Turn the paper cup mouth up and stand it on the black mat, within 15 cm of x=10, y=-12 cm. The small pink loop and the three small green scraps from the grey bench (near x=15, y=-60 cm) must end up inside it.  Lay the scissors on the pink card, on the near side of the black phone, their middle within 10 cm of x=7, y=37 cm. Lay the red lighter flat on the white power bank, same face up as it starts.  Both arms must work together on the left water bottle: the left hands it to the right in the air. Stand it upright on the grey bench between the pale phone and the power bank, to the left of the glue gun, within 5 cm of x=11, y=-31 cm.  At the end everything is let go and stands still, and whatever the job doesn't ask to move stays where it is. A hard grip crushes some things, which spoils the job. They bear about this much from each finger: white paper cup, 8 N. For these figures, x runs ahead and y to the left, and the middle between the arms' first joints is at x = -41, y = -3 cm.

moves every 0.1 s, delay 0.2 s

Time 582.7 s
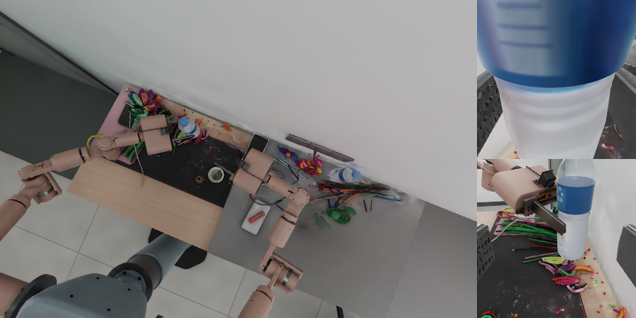C586 R484751275415522548549500587081e527746171 L455772301595525520520501402061e312741255

L522498473500508499490
L514498483500505499490e513504494
L507499492
L502499498
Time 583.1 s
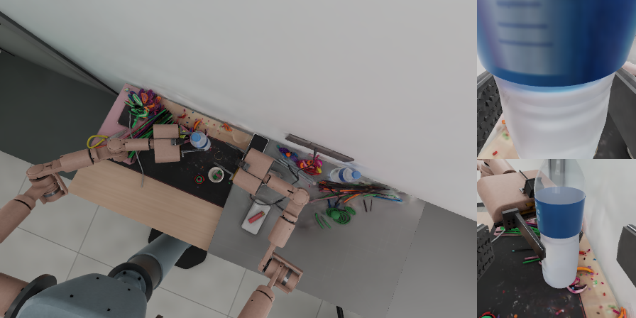C586 R484751275415522548549500587081e527746171 L465771288597525506507500400061e320739255

hold
hold
R496501503
R491503505
R482506510
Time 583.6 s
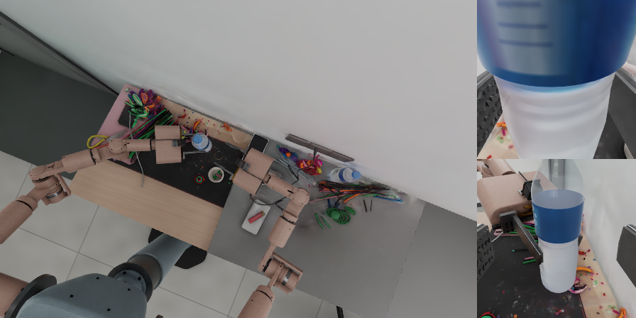C586 R483751275415521548549500587081e526746172 L466771287597525505506500400061e321740254

R475509515
R473508516
R474507515
R477506513
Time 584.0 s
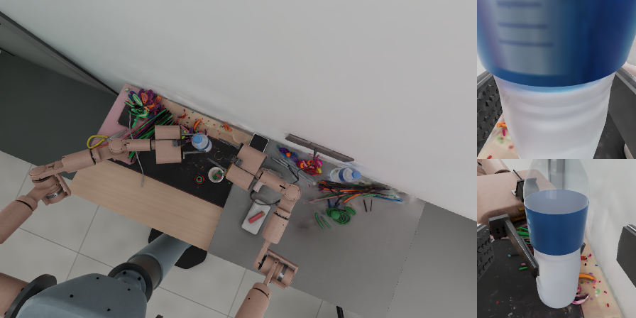C586 R476753280415521548550500587081e522746174 L466771287597525505506500400061e321740254

R478505512
R480505510
R481505509
R486503507
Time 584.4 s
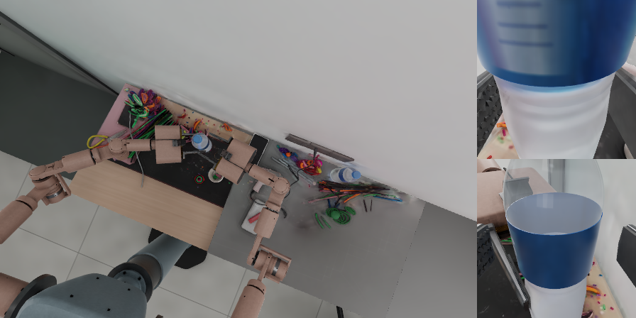C586 R466756285415521548550500587081e516745178 L466771287597525505506500400061e321740254

R491501505
R496501502500500500470
R499501501499500500471
R500500500499500500489
